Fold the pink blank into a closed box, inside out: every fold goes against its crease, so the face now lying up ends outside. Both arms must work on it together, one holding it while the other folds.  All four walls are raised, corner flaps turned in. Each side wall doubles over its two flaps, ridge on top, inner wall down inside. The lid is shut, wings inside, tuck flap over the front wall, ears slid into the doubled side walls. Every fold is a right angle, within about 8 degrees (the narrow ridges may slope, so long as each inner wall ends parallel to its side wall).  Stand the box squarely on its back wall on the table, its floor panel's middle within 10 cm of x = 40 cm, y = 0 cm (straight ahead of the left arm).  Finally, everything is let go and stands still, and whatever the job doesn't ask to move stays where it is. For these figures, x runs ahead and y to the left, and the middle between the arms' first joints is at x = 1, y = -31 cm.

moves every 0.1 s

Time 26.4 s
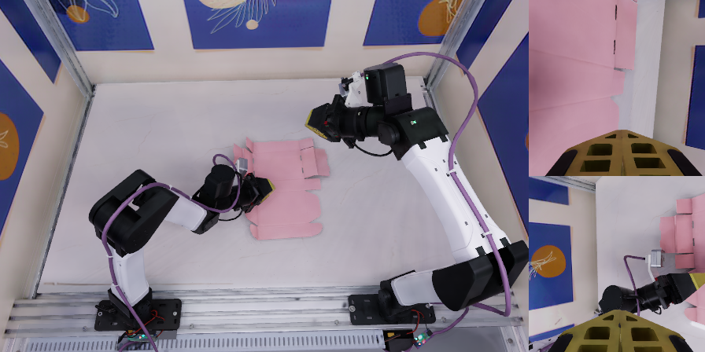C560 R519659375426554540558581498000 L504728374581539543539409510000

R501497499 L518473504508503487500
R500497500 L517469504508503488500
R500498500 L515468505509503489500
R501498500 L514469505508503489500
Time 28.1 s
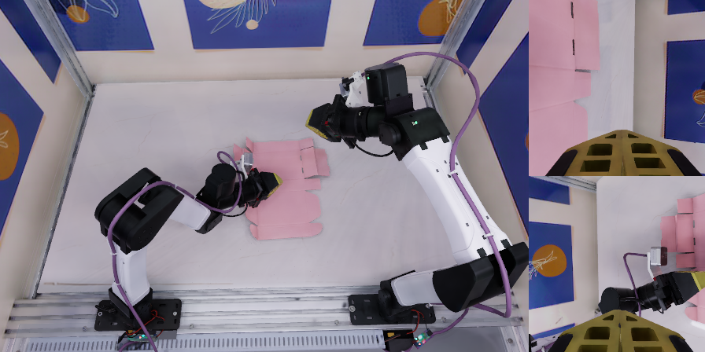C560 R519659374426554540558581498000 L508720375586527543529404502006

R514528502507503488500 L494478497500499503538
R515532503508503487500 L494474496500499503525
R518538506509504483500 L487467499501499509500
R520540510512504481500 L480471502500498516500
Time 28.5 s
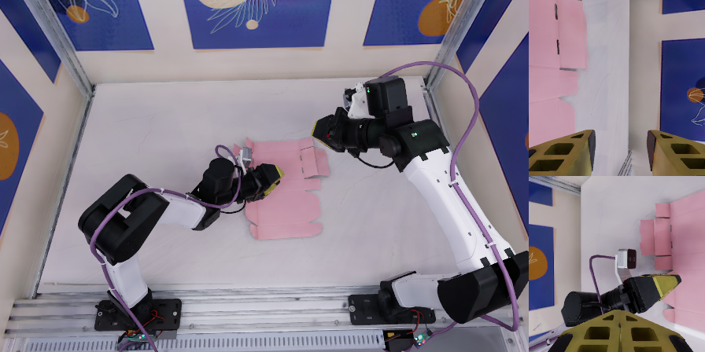C560 R523667373433559544566575500000 L508712374586528543531405501037

R518535510511504483500 L479482502499498518500
R520537510512504481500 L470495506498497522500
R521537512514504480500 L461512510496496526500
R519533510513503482500 L462519509494496525500
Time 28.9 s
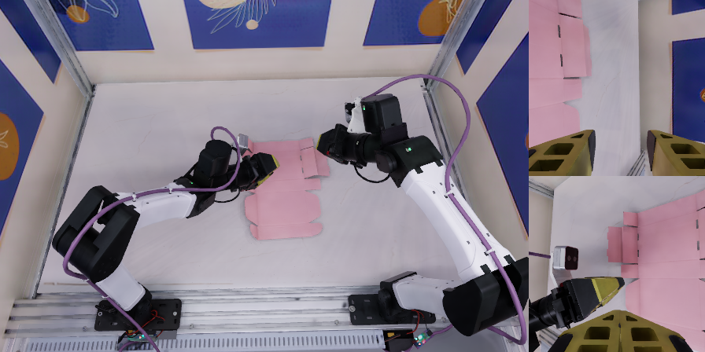C560 R528679372444566550577563504000 L503706377580541543545411500037

R521535511513504481500 L459517509495497525500
R521535513514504480500 L458513508497497526500
R518532511513504482500 L462509507498498523500
R518535512513505481500 L459508507499498524500
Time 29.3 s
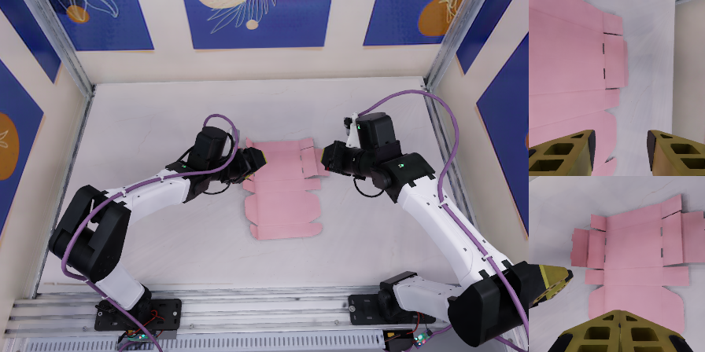C560 R533690373456569557586550507000 L494709382570557543562421503037

R519536513514505480500 L457508507499498525500
R517531512513505482500 L460508506499497522500
R516533513514505481500 L458509507498497524500
R515533515515506480500 L455512507497497526500
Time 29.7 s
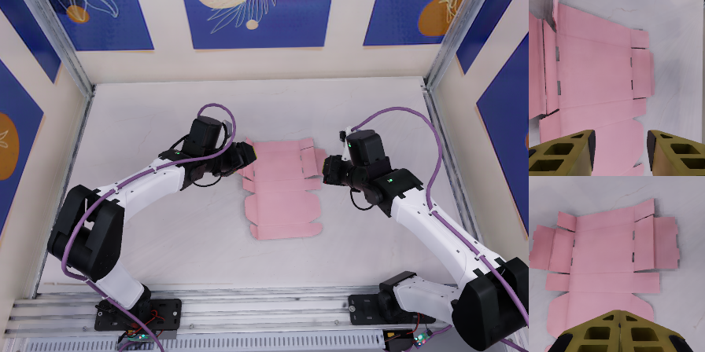C560 R536702373468570564593535509000 L486709386559567545574433502037

R513529513514505482500 L459512506497498524500
R513531514514506481500 L456517507496497525500
R511534517515507480500 L454524505494497527500
R510533515513506482500 L458522503493497525500
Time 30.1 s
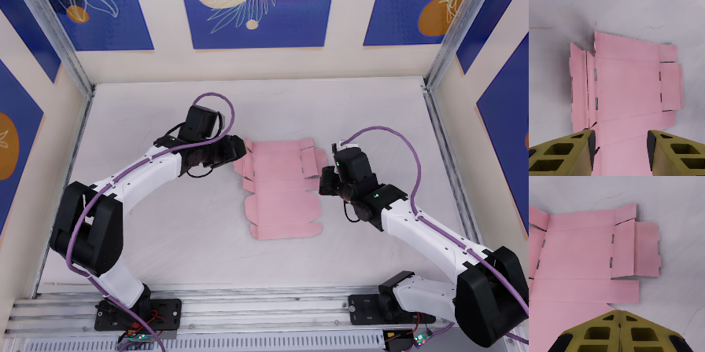C560 R537712375480567571598518510000 L477710391545576547585448503037

R509537514511507483500 L467517499494498519500
R509530515512507485500 L476514493495498513500
R506529514511506486500 L481512491495499510500
R507521510509505490500 L483511492495498508500
